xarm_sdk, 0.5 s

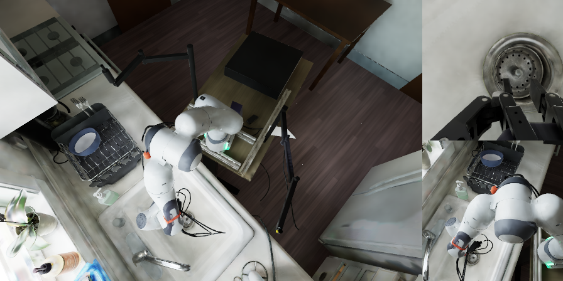R 493 65 -151, -26 30 -92, 79 62 -2, 28. Camera 429 238 1131, -33 -21 -92, -54 84 0
arm.set_servo_cartesian([492.6, 65.3, -150.9, -178.6, -23.3, 127.5])
arm.set_gripper_position(273)

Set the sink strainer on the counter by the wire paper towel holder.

arm.set_servo_cartesian([497.0, 68.3, -157.4, -180.1, -24.1, 127.6])
arm.set_gripper_position(274)
